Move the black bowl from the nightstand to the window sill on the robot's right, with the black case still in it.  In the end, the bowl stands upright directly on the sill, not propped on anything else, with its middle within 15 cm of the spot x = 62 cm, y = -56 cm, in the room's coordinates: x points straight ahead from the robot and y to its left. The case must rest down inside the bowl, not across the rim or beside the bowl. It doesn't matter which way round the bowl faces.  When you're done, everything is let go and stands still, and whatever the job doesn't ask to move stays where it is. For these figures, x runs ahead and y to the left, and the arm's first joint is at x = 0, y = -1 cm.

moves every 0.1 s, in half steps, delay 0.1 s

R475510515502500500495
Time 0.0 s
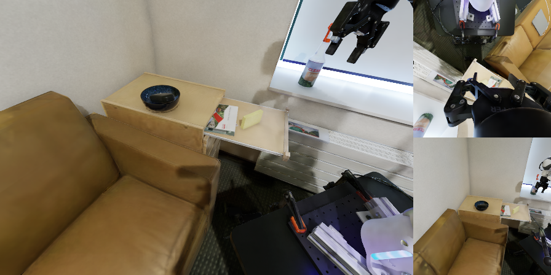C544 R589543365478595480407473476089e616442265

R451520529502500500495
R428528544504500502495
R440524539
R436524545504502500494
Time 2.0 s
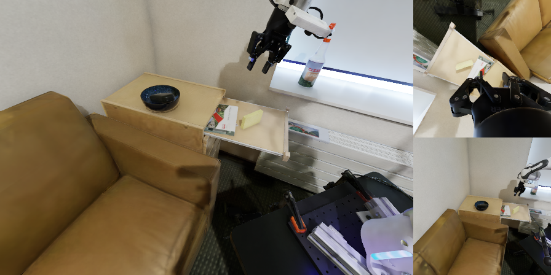C544 R544562391474597499408475471060e599445293

R412534562513504505494
R410538562513504505494
R408538564513504505500
R408538564511506505495
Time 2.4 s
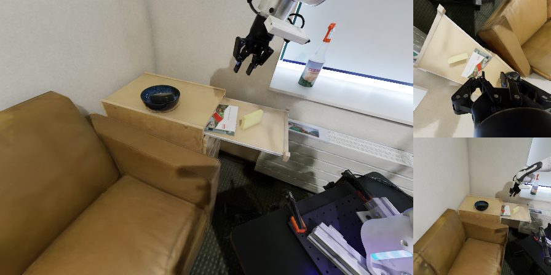C544 R533566398472596504408475470050e593447299

R411538566511506505495
R411538566513504505500
R433528551509504505500
R433528551509504505500
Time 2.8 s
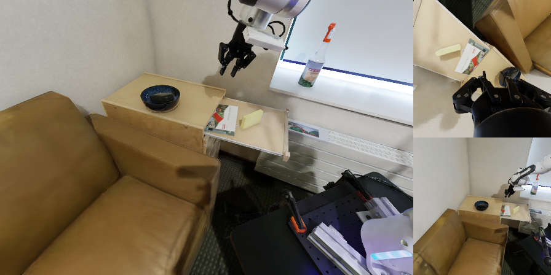C544 R520573405471595511408476469045e585453307

R429528554511504505500
R420532559513504505500
R412538560513504505500
R408544562513504505500
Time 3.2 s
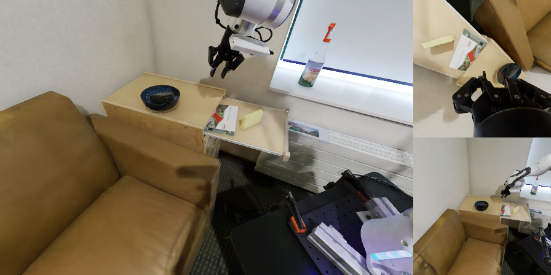C544 R511577411470594515408476468045e580458313

R408546564513504505500
R411548566513504505500
R413548566510504503500
R413548568510504503500
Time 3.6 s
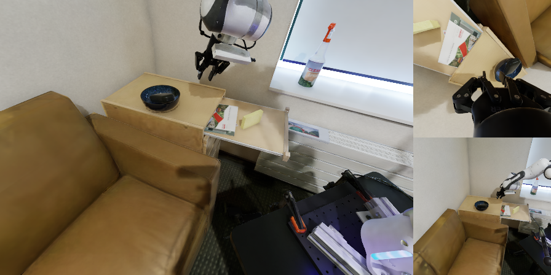C544 R499583417468593520409476467045e572466318

R415548568508504501500
R422546565506502501500
R432542560506502501500
R444536554
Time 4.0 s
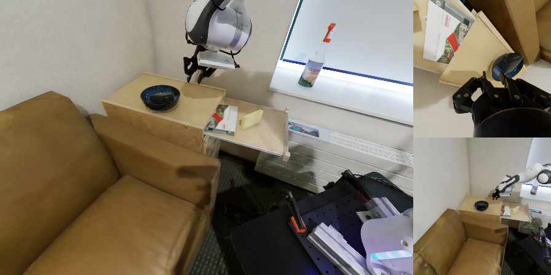C544 R487590424467592523409475467045e566476323

R457526545
R464520538
R471516531
R475514525
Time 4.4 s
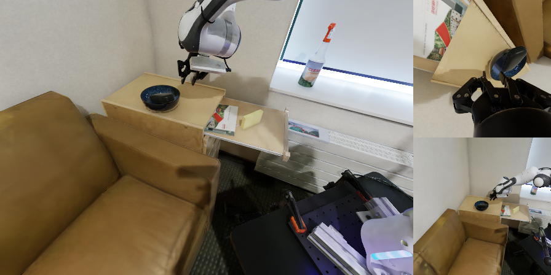C544 R481594429466591525409475467045e562484327

R478514520
R482512518
R482512518
R484512516
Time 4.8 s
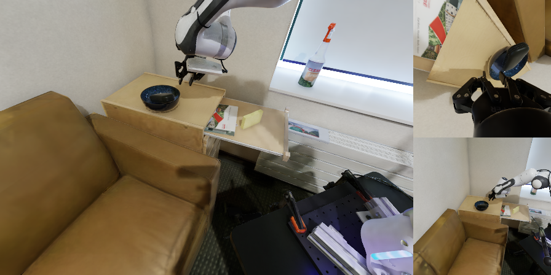C544 R479596430466590525409475467045e560488328

R486512516
R491508511
R495506511
R497502508
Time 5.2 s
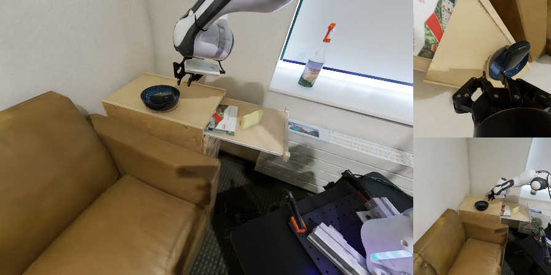C544 R477598432466590525409475467045e559491329

R499500506
R499500506
R500500504
R498500504
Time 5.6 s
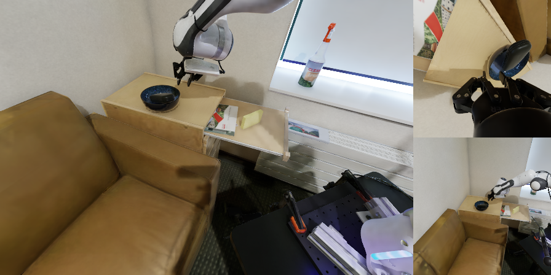C544 R477598432466591525409475467045e559491329

hold
hold
hold
hold
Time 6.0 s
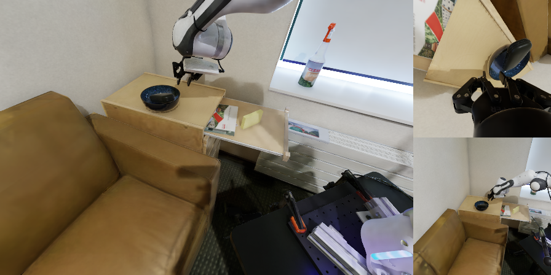C544 R476598433467591525409476467045e559492329

hold
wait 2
R493526509
R486554518
R486552518
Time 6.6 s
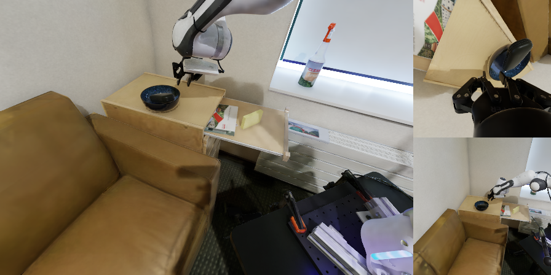C544 R476599433467591524409476467045e558494329

R480568522
R475576529
R477556527
R473562529
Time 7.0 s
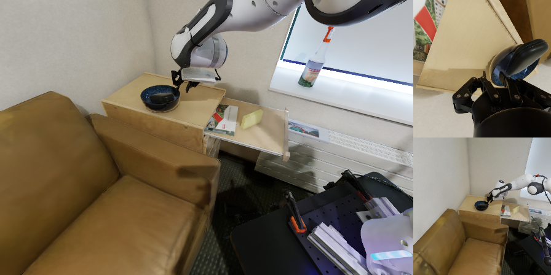C544 R474609434468592524408476467045e557502331

R469568531
R475552527
R480536524
R486522520
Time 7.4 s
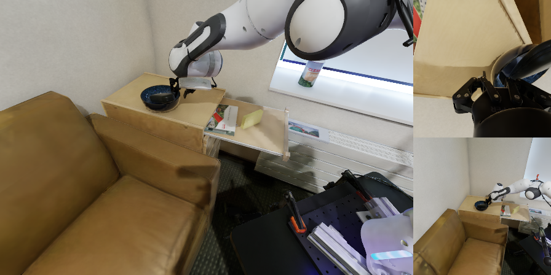C544 R471617436468592524408477467045e555513333

R490510517
R493504513
R495502511
R499502510
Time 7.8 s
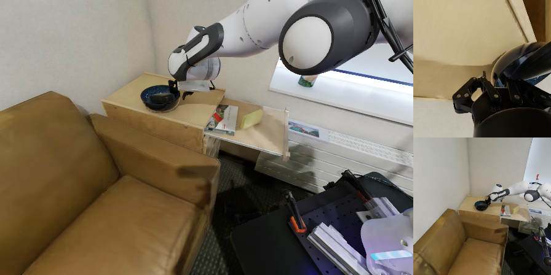C544 R469620438468591525409476467045e555519333

R501502508500502500460
R501502508500502500460
R501502506500500500460
R500502504500500502469
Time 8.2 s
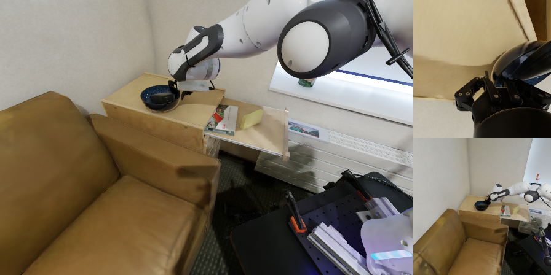C544 R469620438468591525408476468027e555520333

R500502504500500502478
R502500502500500500488
R502500502500500500492
R502500502500500500492
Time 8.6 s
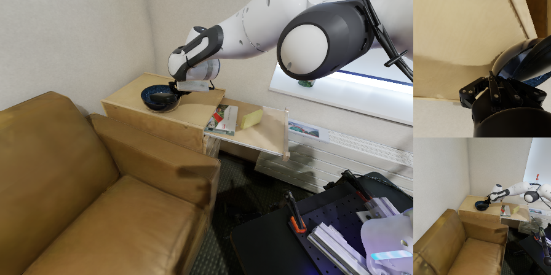C544 R469620439468591525408476468009e555521334

R502500502500500500492
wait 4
R500492502
R500484500
R498464500
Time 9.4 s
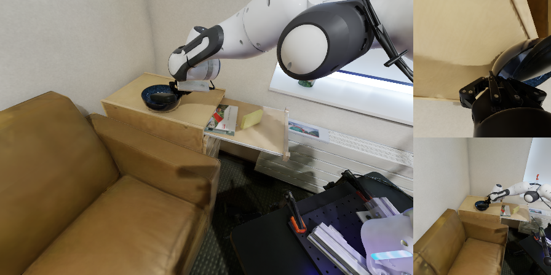C544 R469620439468591525408477468009e555521334

R498444498
R498424498
R495404494
R497412492
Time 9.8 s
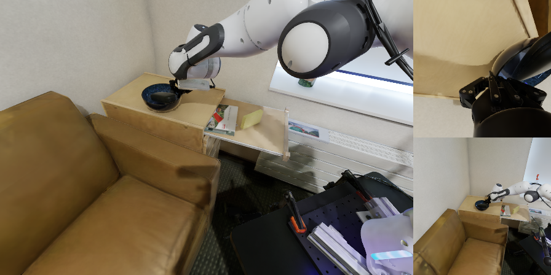C544 R470618440468591526408477467009e555520334

R498428486
R500448484
R502462482
R500468482
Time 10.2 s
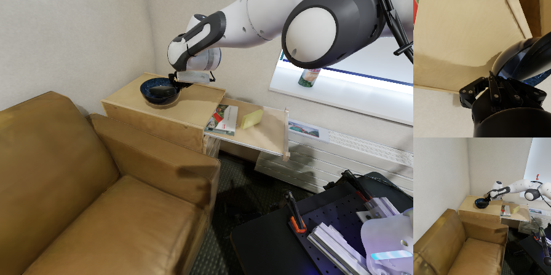C544 R469612441468591526409477467009e556516334

R500468484
R498468484
R498474486
R500486486
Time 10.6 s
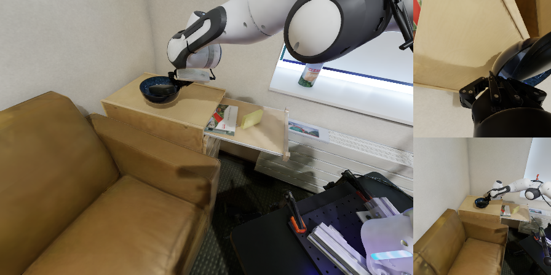C544 R469609441468591526409477467009e556513333

R505500489
R505510493
R506514499
R500510504
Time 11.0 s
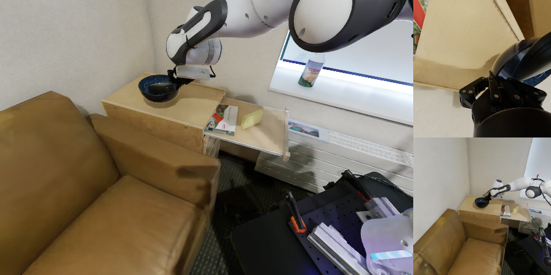C544 R469607438468592524408477467009e555509332

R497502506
R495498509
R495498509
R495498509
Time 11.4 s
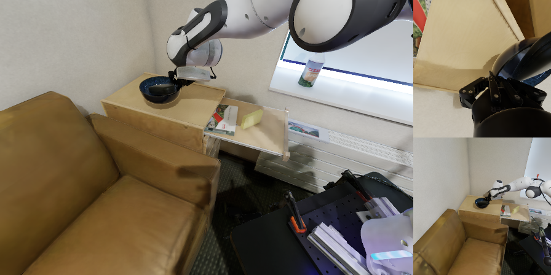C544 R470608438469592524408477468009e555509333

R495498509
R495498507
R495500507
R494502505
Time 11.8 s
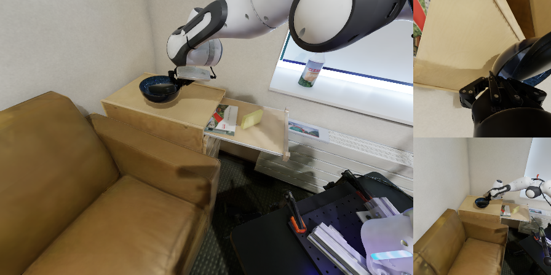C544 R470607438468592524408477468009e555509333

R496504504
R496506502
R498506502
R498504502
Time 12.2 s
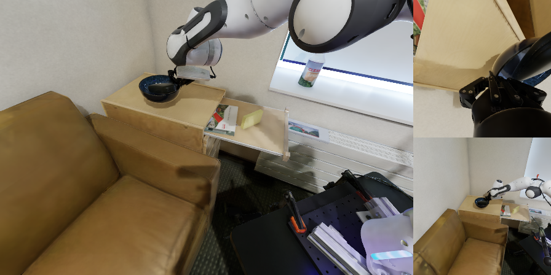C544 R469607439468591525408476468009e555510333

hold
hold
hold
hold
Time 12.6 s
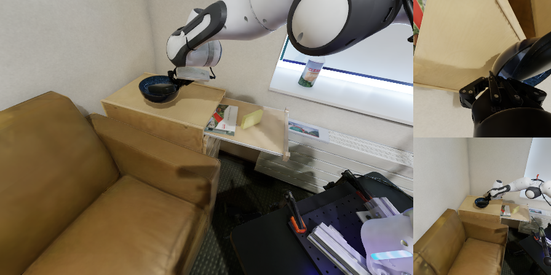C544 R469608439468591525408476468009e555511333

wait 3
R521496494
R541490492
R569484485498502500492
R592476476
R607466464496502498492
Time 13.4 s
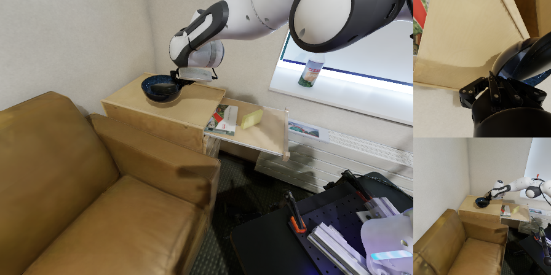C544 R471608441467591526408476468009e556510333

R611460452496502498492
R610458442496504498492
R610460434494504499492
R580468435
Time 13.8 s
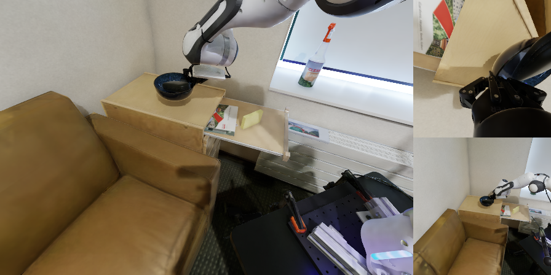C544 R486605442468591529407477472009e561498333

R580470435494504501492
R584468437496506500492
R594468438498508500492
R604466437498510500492
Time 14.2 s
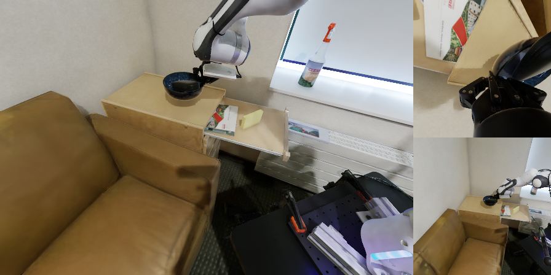C544 R497603439470591529406476476009e565488332

R608464436496510500492
R610464434496510500492
R580468441498506500492
R578468441498506500492
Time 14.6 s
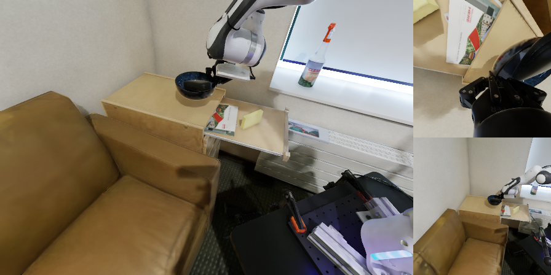C544 R513600435472591531404476484009e571479329

R578468439498508500492
R588468440498508500492
R598466441498510500492
R604466440498510500492
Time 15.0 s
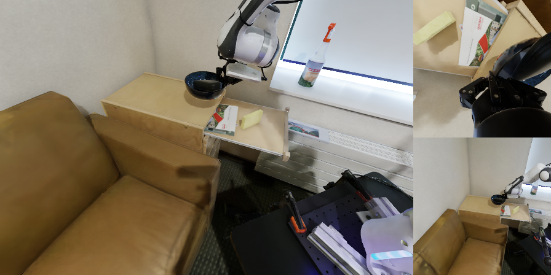C544 R524599432474591532403476491009e575473327

R604464440498512500492
R604464440500512500492
R600466441500510500492
R598466441500510500492
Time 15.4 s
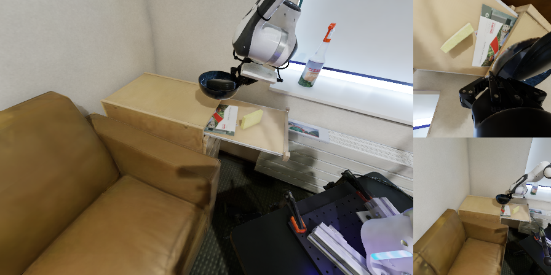C544 R539597429477591534403476499009e581467325

R569470448
R569470450500506500492
R573472450500508500492
R583472449500510500492
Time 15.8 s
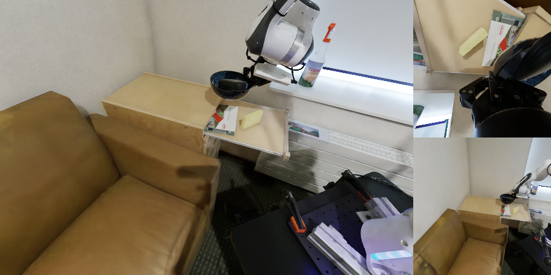C544 R552595426479591535403476506009e587463323

R595472450500510500492
R599472451500510498492
R599470451500510498492
R597472451502512500492
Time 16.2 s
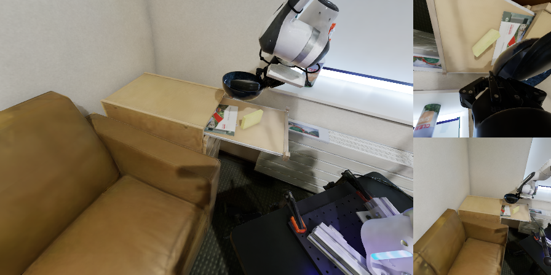C544 R566595424482591536404476514009e592460321

R593472452502512500492
R593474452502512500492
R564474457
R564476459500506498492
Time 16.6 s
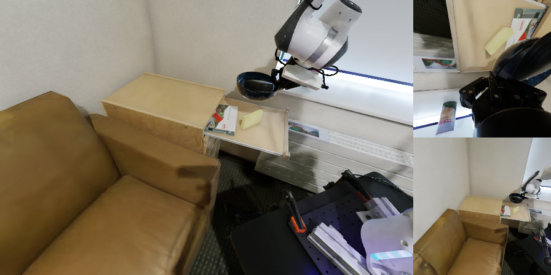C544 R581594421485591538406476522009e598457319

R566476461502506500492
R578476459502508500492
R592478460502510498492
R599478463502512498492
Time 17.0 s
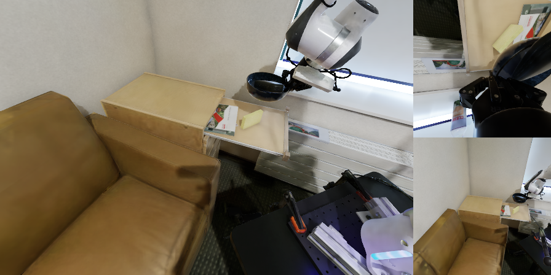C544 R592594419487591539407475528009e602456318

R597478463502512498492
R561478467502506498492
R559478469500506498492
R561478471500508498492
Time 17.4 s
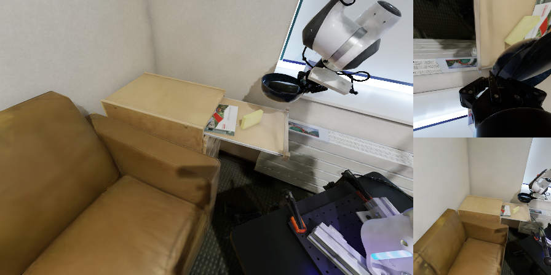C544 R607594417491591540410476536009e608455317

R573478470500510498492
R557480472500506500492
R565480473500508500492
R570480474500508500492
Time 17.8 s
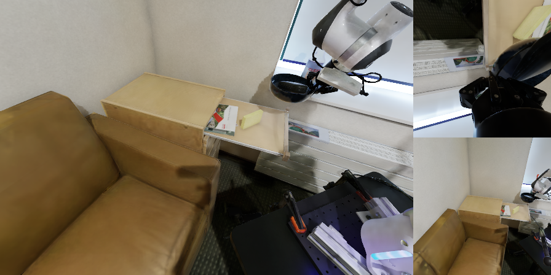C544 R617594416494591540412476541009e611455317

R576480476500510500492
R584480481500510500492
R589480486500512500492
R587482491500512502492
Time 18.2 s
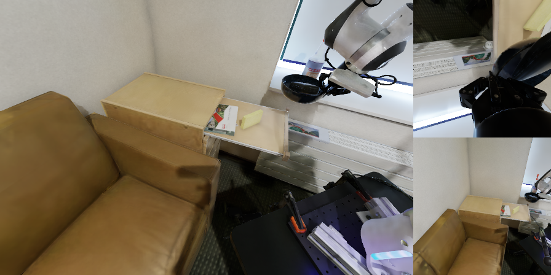C544 R631594415498591541416477549009e614455317

R586484499500512502492
R583488505500512504492
R583492509500512504492
R582496515498512504492
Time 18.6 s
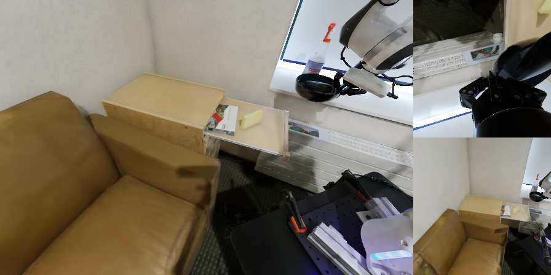C544 R646592415503591542420477556009e617455317

R583500521498512504492
R583502525498512504492
R554502520498508504492
R553504524498510504492
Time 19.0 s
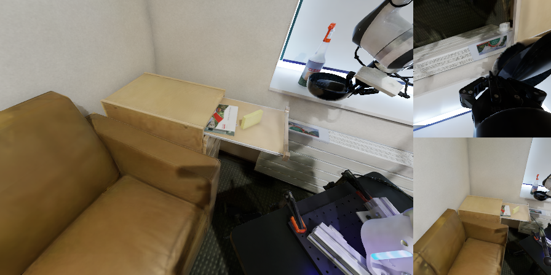C544 R660592417506591542425477562009e620457319

R555504528498512504492
R568502533498514504492
R575504542498514502492
R578504548496512502492
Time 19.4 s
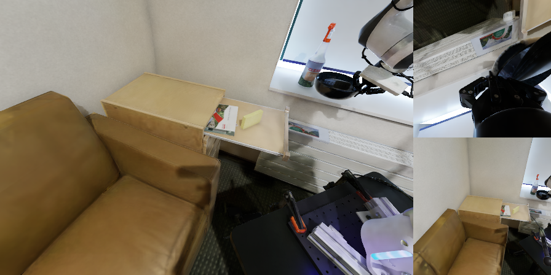C544 R669592420508591542429476567009e623460322

R576506552496512502492
R574510554496510502492
R574512556498508502492
R574514556498506502492
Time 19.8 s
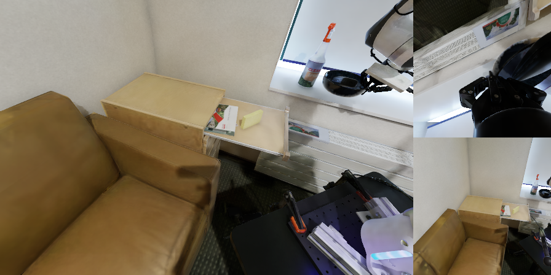C544 R684593428512591541435476572009e625466328

R576518556
R578522556
R576522552
R559518540
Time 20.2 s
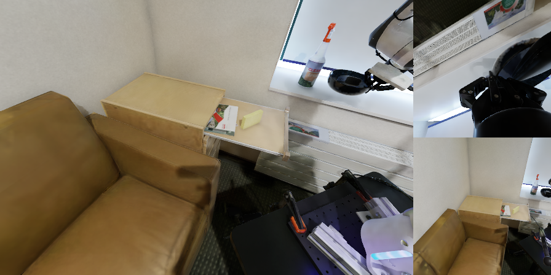C544 R695595435513590541437476573009e629474334

R546524535
R535526528
R527528525
R524526520
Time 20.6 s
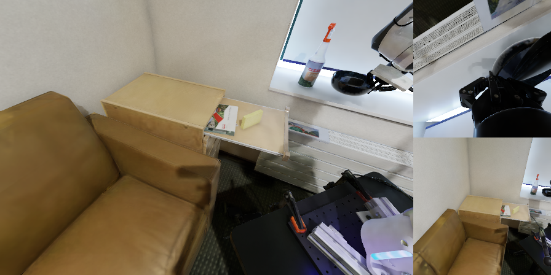C544 R703598440513590541437476574009e633481337

R520522516
R517516512
R513512511496500504492
R513510509496500504492
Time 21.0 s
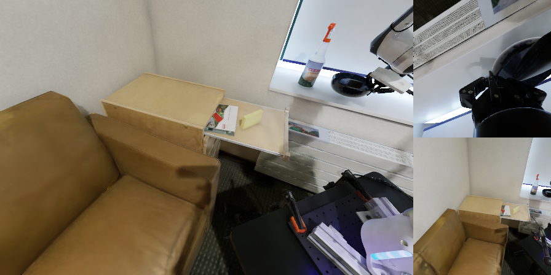C544 R707602443513590541437476573009e635486339

R511510507496500504492
R509510505496500504492
R506508501496500504492
R502506500496500504492
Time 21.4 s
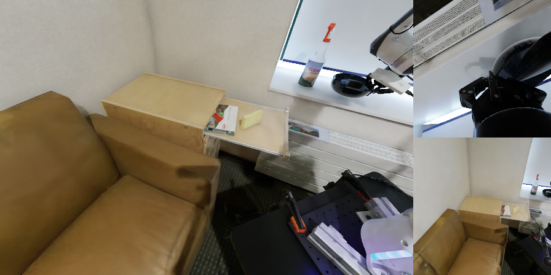C544 R708603444513590541437476574009e636488340

R500504498496500504492
R498502496494500505492
R496500496494500505492
R497500494496500504492
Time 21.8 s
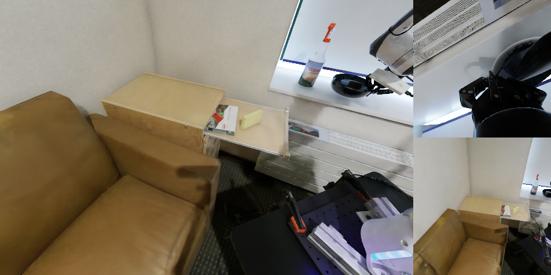C544 R709604444513590541437476574009e637489341

R499500494
R499500494
R498500496
R494498501
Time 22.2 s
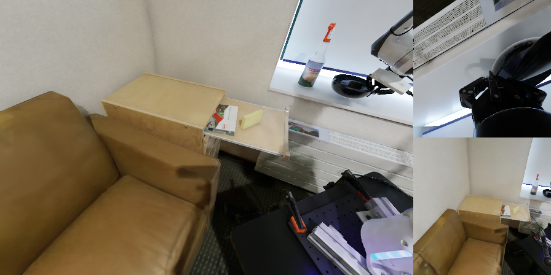C544 R709604444512591539438476574009e637489340

R492496503
R494502503
R496508500
R500514498
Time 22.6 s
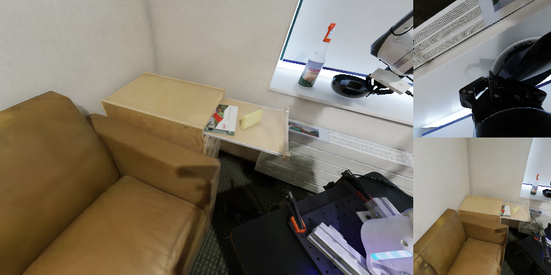C544 R708604444511591540438476574009e637489340

R502520498
R504524498
R504522498
R504522500
